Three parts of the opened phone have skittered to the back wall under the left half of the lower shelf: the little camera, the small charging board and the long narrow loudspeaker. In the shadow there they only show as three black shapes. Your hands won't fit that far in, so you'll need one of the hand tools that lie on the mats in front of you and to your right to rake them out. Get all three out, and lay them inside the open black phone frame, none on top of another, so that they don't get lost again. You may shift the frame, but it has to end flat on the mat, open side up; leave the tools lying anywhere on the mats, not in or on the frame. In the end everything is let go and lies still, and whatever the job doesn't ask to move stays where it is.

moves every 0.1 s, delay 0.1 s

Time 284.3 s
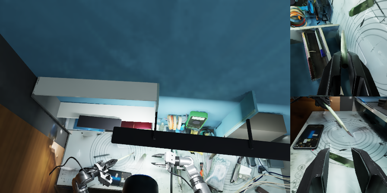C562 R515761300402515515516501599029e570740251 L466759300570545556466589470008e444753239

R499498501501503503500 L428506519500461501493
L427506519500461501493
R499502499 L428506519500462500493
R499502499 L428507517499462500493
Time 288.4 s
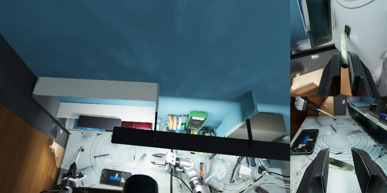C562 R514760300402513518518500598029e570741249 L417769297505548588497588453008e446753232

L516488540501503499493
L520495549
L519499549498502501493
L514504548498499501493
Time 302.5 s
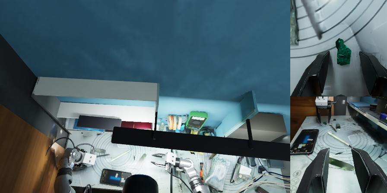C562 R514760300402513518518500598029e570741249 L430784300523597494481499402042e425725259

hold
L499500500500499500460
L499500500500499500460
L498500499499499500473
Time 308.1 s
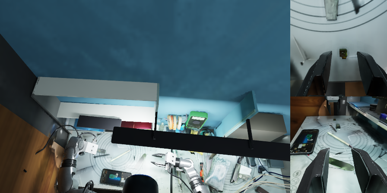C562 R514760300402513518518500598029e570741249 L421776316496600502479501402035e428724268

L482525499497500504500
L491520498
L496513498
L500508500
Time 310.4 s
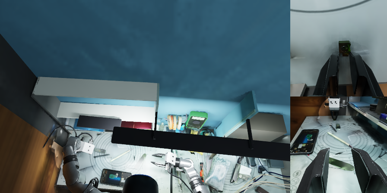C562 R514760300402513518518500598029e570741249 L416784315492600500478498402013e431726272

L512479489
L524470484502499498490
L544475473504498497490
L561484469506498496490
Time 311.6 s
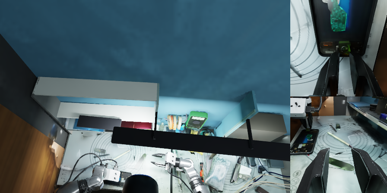C562 R514760300402513518518500598029e570741249 L453781280494600499485498401013e424723256

L499505500
L500502501
hold
hold
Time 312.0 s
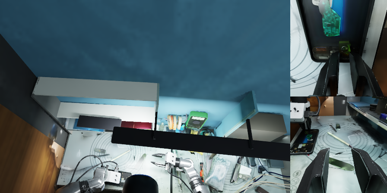C562 R514760300402513518518500598029e570741249 L453783279493600498485497401013e424724256

hold
L501500502
hold
L501500501501501500530
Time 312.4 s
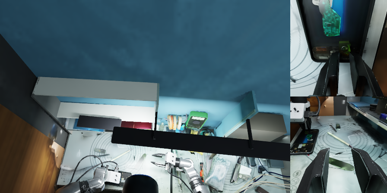C562 R514760300402513518518500598029e570741249 L453783279493600498485497401013e424725256

L501500501501500500530
L500500501500500500522
L500500499499500500506
hold
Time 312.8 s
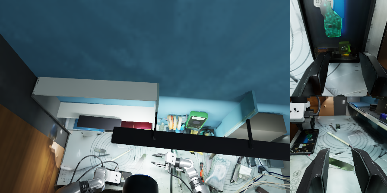C562 R514760300402513518518500598029e570741249 L453783280493600500485499401041e424725256

hold
hold
L499496500
L499491500
L497480512501500499500
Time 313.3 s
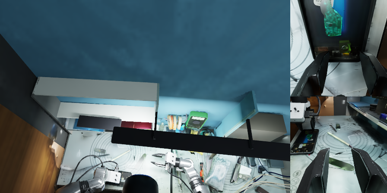C562 R514760300402513518518500598029e570741249 L453782280492600499485498401042e424723256

L496472523501500497500
L490477545499500488500
L487486561498500479500
L484493573498499472500
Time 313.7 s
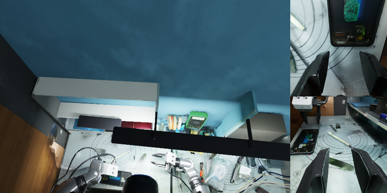C562 R514760300402513518518500598029e570741249 L449775292503600497486497401042e425721260

L482496575498500470500
L482509552497500478500
L483523528496500487500
L487525509497500496500
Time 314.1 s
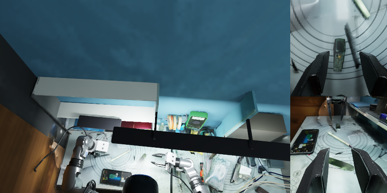C562 R514760300402513518518500598029e570741249 L447777314534594494485499401042e430729269

L492521504
L495514501e502498504
L499508502e500496503
L501502502
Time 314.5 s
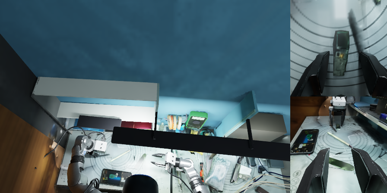C562 R514760300402513518518500598029e570741249 L444783314532594492485497401042e433731272

L502501501
L501501501
L501501501
L501501501
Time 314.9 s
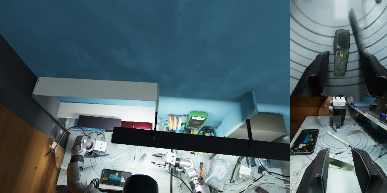C562 R514760300402513518518500598029e570741249 L444784314532594492484497401042e433730273

L501501501
L501501501
L502501501
L502501501500499499460
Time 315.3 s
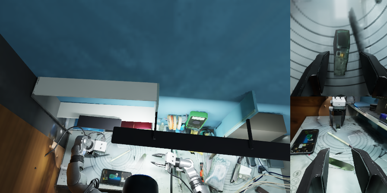C562 R514760300402513518518500598029e570741249 L444784314532594492484497401042e433730273

L502501501500499499460
L501500499499499499473
L501500499499499499480
L501494498499500500480
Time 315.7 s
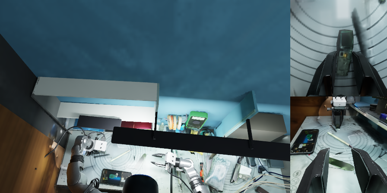C562 R514760300402513518518500598029e570741249 L444784315533594494486498401022e432730272

L501487497500500500480
L511478487
L521471480
L540476468504500498490e479469471
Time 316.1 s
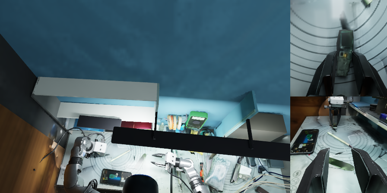C562 R514760300402513518518500598029e570741249 L445780308531595490486494401022e429726268

L553484460504501497490e485470475
L559493449502501497490
L560497446
L555497452503500499490
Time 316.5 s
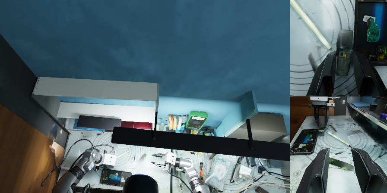C562 R514760300402513518518500598029e570741249 L463777290533594491485495401022e424720260

L550501454503500500490
L533510465
L517517477502500502490
L504516492503500503490
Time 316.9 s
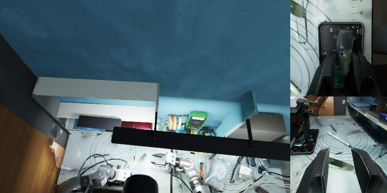C562 R514760300402513518518500598029e570741249 L477779276534594491486496401022e426725261

L502511498502501502490
L500505501
L500502503
L500500503
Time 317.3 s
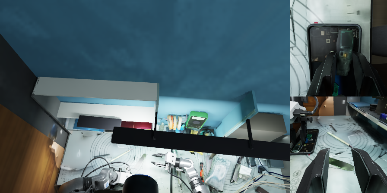C562 R514760300402513518518500598029e570741249 L478782275532594491485495401022e427728261

L500499503
L500499503
L500499503
L500499503
hold
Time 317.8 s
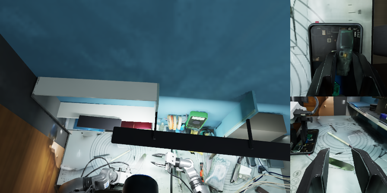C562 R514760300402513518518500598029e570741249 L478782275532594492485497401021e427728261

hold
hold
L500500501501500500520
L500500500501500499520
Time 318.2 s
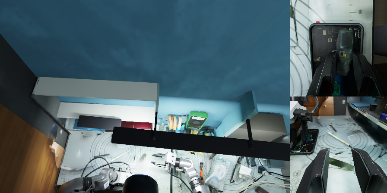C562 R514760300402513518518500598029e570741249 L478782276532594493485497401024e427728261

L500500500500500500515
hold
hold
hold
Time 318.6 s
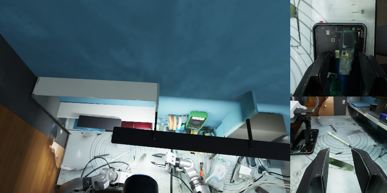C562 R514760300402513518518500598029e570741249 L478782276532594494485499401039e426728261

hold
L500495500
L500489501
L501481515501498499500
L501477528502497499500
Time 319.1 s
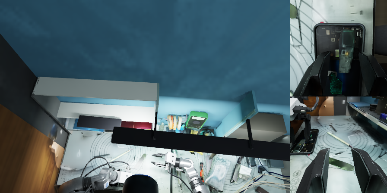C562 R514760300402513518518500598029e570741249 L478779277533594493485498401039e427727263

L501481532501496500500
L500486529500496500500
L499494516499497500500
L498498507
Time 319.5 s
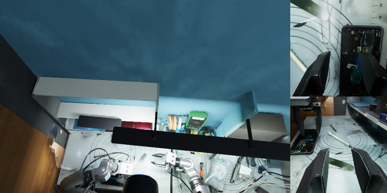C562 R514760300402513518518500598029e570741249 L479774287533594496488500401039e428726267

L500499503
L500498503
L500498503
L500498503
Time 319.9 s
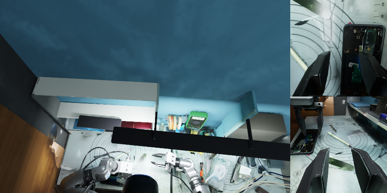C562 R514760300402513518518500598029e570741249 L478774287533594495488499401039e428726267

L500498504
L500499503
hold
hold
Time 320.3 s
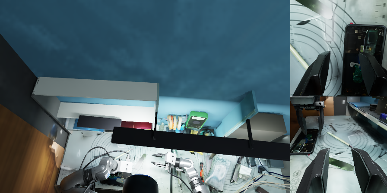C562 R514760300402513518518500598029e570741249 L478773288533594496489500401039e428726267

hold
hold
hold
hold
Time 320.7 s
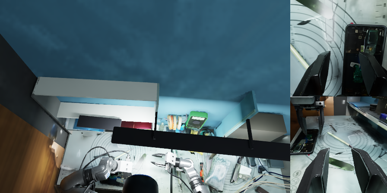C562 R514760300402513518518500598029e570741249 L478773288534594496489500401039e428726267

hold
hold
hold
hold
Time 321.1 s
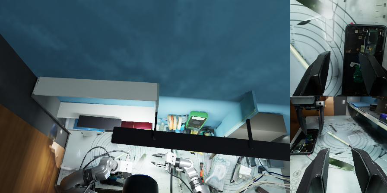C562 R514760300402513518518500598029e570741249 L478773288534594496489500401039e428726267

hold
hold
hold
hold
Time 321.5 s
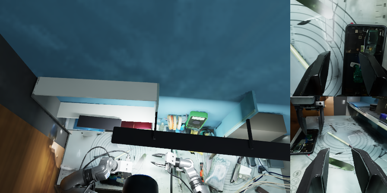C562 R514760300402513518518500598029e570741249 L478773288534594496489500401039e428726267

done
